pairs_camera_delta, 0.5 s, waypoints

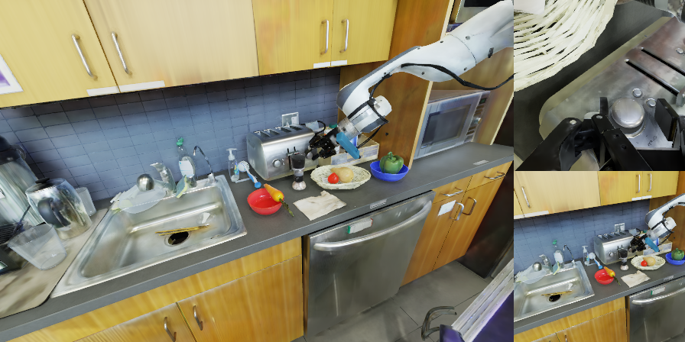R 250 -75 881, -67 52 54, -74 -51 -43, 49. Camera 451, -12 -90 -43

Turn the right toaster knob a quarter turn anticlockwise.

position x=-2 y=+4 z=+4 rotation rx=-0.1 ry=-0.1 rz=+0.9 grip=+1
